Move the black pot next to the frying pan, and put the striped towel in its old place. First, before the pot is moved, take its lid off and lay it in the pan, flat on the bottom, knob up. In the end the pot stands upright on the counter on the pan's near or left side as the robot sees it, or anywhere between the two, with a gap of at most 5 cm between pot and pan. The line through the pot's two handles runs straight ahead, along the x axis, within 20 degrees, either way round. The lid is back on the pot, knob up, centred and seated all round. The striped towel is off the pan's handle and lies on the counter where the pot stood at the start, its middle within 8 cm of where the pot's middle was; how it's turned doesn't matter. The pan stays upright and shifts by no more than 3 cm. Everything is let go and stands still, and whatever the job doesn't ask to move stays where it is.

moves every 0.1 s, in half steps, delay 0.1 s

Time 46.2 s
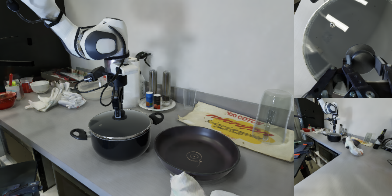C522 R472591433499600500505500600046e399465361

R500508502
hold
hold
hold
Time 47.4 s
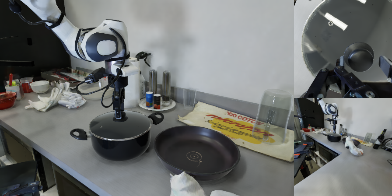C522 R473591434500600500505500600067e400465362

R492504494
R494502496
hold
hold
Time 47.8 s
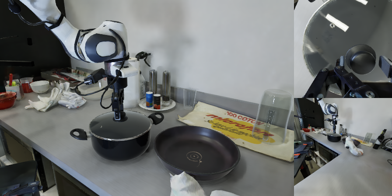C522 R472592433500600500505500600067e400465362

R498484500
R500472500
R500440498
R500412494
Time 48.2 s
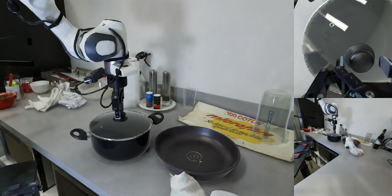C522 R473591434501600501505499600067e398465361

R518400457494498502500
R540396424488498505500
R568426383484496505500
R589456355482494505500
